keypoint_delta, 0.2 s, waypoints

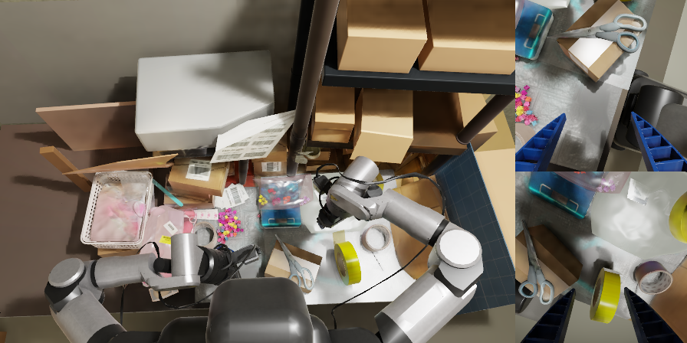R 225 1149 326, -1 100 -1, 86 1 51, 58. L -43 1185 186, 47 88 6, 37 -14 -92, 78. Camera 1369, 0 92 39, 100 0 0

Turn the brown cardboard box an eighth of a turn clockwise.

R502494508491500498511500509 L498497498498501502502500494
